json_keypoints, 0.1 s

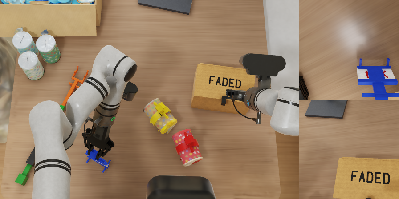R 404 -178 228, 43 14 -89, -1 -99 -16, 20. L 260 206 132, -44 25 -86, -49 -87 0, 20. Camera -6 51 1324, 34 0 -94, 1 -100 0
{"right": {"points": [352.7, -194.5, 335.4, 404.0, -157.8, 231.4, 403.6, -197.3, 225.0]}, "left": {"points": [312.3, 176.8, 235.8, 250.0, 189.0, 132.1, 269.5, 223.5, 132.0]}}

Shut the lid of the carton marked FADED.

{"right": {"points": [352.7, -194.5, 335.4, 404.0, -157.9, 231.4, 403.7, -197.4, 225.0]}, "left": {"points": [312.8, 177.2, 236.1, 255.4, 197.8, 132.3, 265.1, 215.3, 132.3]}}
